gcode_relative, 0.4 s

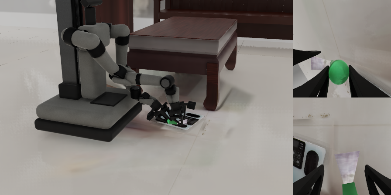R 516 12 116, 31 28 -91, 2 -96 -29, 61. L 445 0 109, 73 -6 -68, -65 25 -72, 29. Camera 890 -1667 875, -31 89 -34, 94 33 0

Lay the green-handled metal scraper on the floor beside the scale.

T1 G91 G1 X-14.4 Y-47.5 Z31.5 A-0.2 B0.6 C7.4 S62.5
T2 G91 G1 X-24.5 Y37.1 Z1.4 A-4.0 B6.3 C-2.7 S0.0
